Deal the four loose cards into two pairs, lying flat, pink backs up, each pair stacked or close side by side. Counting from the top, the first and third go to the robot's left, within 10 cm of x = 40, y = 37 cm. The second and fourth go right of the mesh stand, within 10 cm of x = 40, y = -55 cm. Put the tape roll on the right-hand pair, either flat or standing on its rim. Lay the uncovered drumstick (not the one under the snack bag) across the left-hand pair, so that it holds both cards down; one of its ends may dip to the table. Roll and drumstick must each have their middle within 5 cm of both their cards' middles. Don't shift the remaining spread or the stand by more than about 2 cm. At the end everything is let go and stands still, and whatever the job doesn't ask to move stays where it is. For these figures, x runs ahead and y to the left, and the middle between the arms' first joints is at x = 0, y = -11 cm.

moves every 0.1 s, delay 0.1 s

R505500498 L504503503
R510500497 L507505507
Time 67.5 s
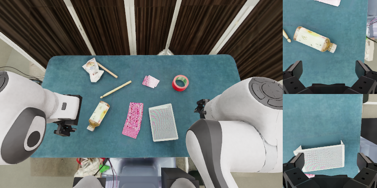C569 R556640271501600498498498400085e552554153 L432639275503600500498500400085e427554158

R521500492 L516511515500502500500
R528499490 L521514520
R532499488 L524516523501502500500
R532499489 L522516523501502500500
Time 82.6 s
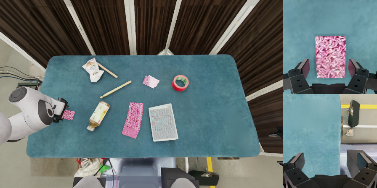C569 R625638247501600498498498400085e552554154 L382703295500600500478500402064e415555227

L522474507
L525479509500501501500
L525479510
L526479510
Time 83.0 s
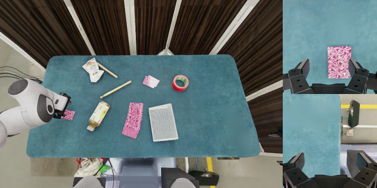C569 R625638247501600498498498400085e552554154 L391692299500600501477501403064e420551219

L527481510500501500500
L529485512
L531488513
L531491513500501500500
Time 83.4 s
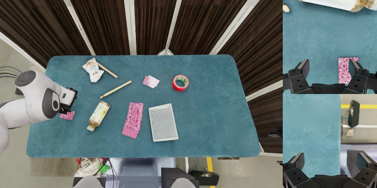C569 R625638247501600498498498400085e552554154 L403685304500600501476501403064e424549214

L531493513
L531496513
L532498514501501500500
L532501515
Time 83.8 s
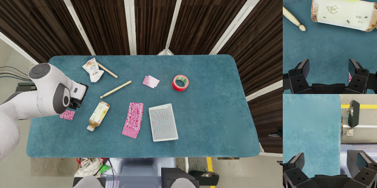C569 R625638247501600498498498400085e552554154 L416682309500600501474501403064e426549215

L532502515
L532501515
L532501515500501500500
L532501514
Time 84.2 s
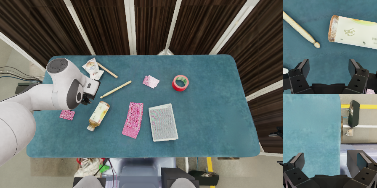C569 R625638247501600498498498400085e552554154 L430682315501600502473502404064e428550219

L531501515
L531501515500501500500
L532501515
L532501514
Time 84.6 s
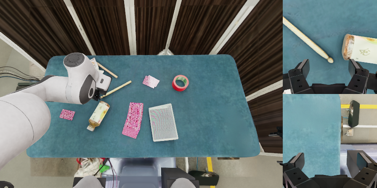C569 R625638247501600498498498400085e552554154 L443682321501600502471503404064e431552223

L532501514501501501500
L532501515
L532501515
L532502515500501500500
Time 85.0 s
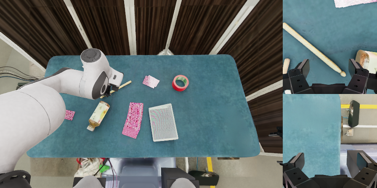C569 R625638247501600498498498400085e552554154 L457682326501600503470504405064e434554228

L532502515
L532504514
L532505515
L532507515500501500500
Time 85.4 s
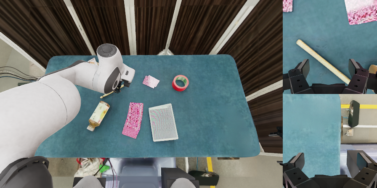C569 R625638247501600498498498400085e552554154 L471683332501600503469504405064e437558234

L531508515
L530510514
L531511514500501500500
L531513514
